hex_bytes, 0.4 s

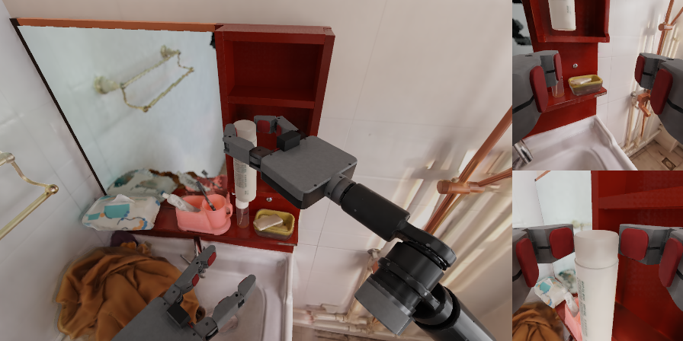R -31 278 512, -61 0 79, 79 3 61, 26. L -57 551 312, 60 0 80, 80 4 -60, 106. Base. Camera 730, 0 63 78, 100 0 0

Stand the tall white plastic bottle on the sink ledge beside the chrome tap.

8087E97CE800800800FAD800800800800800800000800800800
